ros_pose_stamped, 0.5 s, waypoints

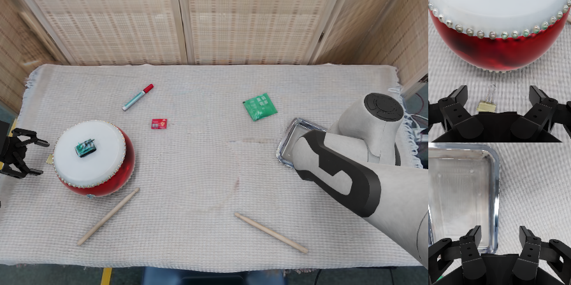R 476 -287 121, -1 3 -100, -91 41 2, 54. L 469 548 70, 4 -57 -82, -100 -9 1, 85. Camera 210 -13 871, 39 3 -92, 6 -100 -1
right_pose: {position: {x: 0.4755, y: -0.2868, z: 0.1208}, orientation: {x: -0.542, y: 0.840, z: 0.013, w: 0.005}}
right_gripper: {position: 0.0538}
left_pose: {position: {x: 0.4694, y: 0.5475, z: 0.0700}, orientation: {x: 0.705, y: -0.643, z: 0.218, w: 0.205}}
left_gripper: {position: 0.0850}

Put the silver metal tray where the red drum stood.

right_pose: {position: {x: 0.4738, y: -0.3096, z: 0.1132}, orientation: {x: -0.534, y: 0.846, z: 0.000, w: 0.004}}
